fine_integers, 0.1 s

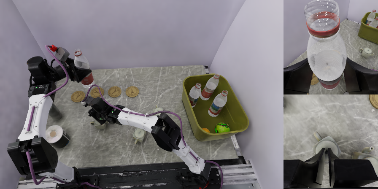R 325 216 92, 39 62 -68, 85 -53 0, 8. L 450 226 378, 61 -79 -5, -79 -62 1, 59. Camera -124 -5 955, 57 -4 -82, -6 -100 0
32509,21606,9191,-22485,-12489,-9866,756,45049,22572,37837,17315,-8391,16355,5928

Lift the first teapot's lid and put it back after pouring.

32406,21478,10752,-22342,-12412,-10063,76,45049,22571,37837,17317,-8384,16365,5417
